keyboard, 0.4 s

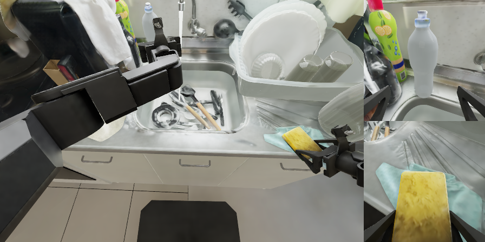R 398 497 187, -31 69 66, 90 -1 44, 71. L -94 368 549, -28 20 94, 96 1 28, 96. Base. Camera 649, -1 86 50, 100 1 0

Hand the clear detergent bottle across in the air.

R> d1 r1 w1 z19 L> a5 f13 w35 e1
